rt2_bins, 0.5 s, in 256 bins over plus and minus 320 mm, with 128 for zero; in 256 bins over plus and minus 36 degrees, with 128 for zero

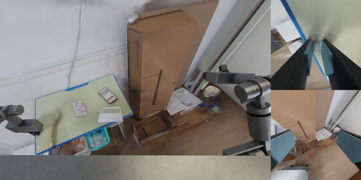R 542 -399 374, 76 0 -65, -2 -100 -2, 82. L 371 653 13, -1 0 -100, 7 -100 0, 16. Base. Camera 73 0 851, 62 0 -79, 0 -100 0

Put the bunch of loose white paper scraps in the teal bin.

0 128 128 128 128 128 128 0 128 128 128 128 129 128 255 128 128 128
